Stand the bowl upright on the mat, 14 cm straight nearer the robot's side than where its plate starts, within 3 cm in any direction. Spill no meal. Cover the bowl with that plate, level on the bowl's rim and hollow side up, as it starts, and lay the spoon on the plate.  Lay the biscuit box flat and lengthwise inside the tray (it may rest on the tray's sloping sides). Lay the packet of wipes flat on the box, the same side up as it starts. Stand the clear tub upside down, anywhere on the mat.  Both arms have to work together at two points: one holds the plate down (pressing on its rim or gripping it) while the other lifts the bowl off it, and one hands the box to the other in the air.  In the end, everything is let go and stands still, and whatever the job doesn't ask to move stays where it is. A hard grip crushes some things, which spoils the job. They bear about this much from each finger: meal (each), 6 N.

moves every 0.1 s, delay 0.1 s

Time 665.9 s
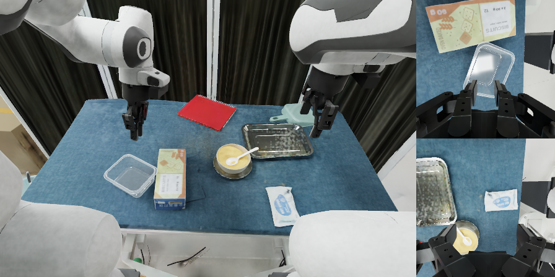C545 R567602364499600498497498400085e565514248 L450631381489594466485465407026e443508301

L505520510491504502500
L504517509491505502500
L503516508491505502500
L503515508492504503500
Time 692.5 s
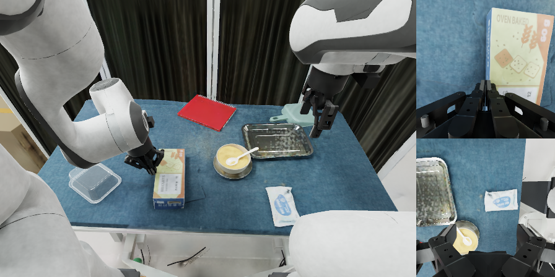C545 R567602364499600498497498400085e565514248 L460660370518598501598481506001e443508302

L515483499499500506499
L524493498499500506499
L535503498499500506499
L536503500500500507499
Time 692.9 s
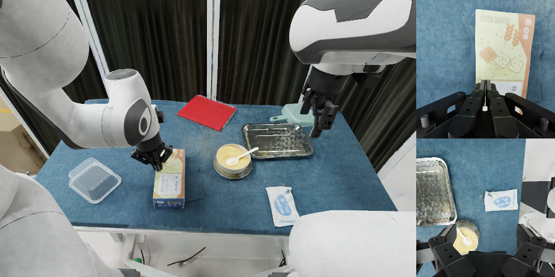C545 R567602364499600498497498400085e565514248 L469656369510600500599490506001e440507297

L531500501500499506499
L525500500499499505499
L520501500499500504499
L510501501
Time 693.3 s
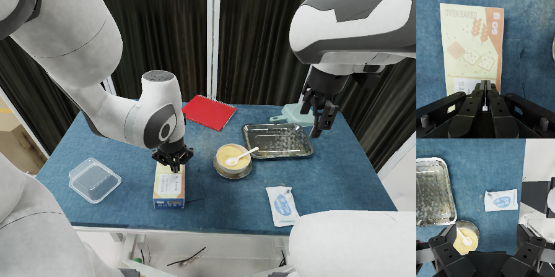C545 R567602364499600498497498400085e565514248 L481656369503600500600497507001e446508300

L507504500
L506506500500500502499
L508507500
L507507501
